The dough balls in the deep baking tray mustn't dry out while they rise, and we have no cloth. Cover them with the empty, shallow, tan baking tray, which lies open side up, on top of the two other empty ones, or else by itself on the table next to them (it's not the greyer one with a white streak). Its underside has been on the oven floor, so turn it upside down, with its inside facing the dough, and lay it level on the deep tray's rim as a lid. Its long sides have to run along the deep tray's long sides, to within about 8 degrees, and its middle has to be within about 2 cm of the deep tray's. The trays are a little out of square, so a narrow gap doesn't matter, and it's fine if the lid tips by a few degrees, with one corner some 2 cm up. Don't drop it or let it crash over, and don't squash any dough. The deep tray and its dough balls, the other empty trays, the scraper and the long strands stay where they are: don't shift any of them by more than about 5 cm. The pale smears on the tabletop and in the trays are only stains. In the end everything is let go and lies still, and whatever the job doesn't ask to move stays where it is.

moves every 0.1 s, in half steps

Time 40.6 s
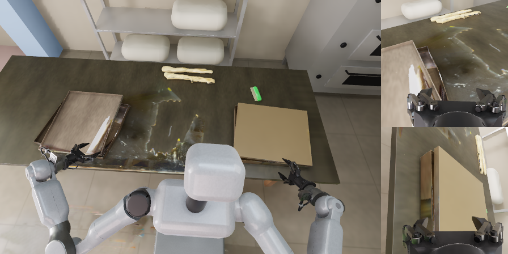C560 R624772346472557577508421561088e603713207 L370768369544558569583503444089e381741244

hold
hold
hold
hold
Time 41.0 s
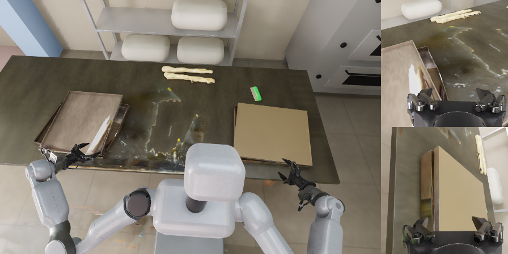C560 R624772346472557577508421561088e603713207 L370768369544558569583503444089e381741244

hold
hold
hold
hold
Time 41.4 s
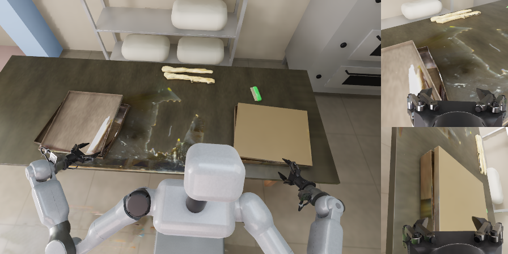C560 R624772346473557577508421561088e603713207 L370768369544558569583503444089e381741244

hold
hold
hold
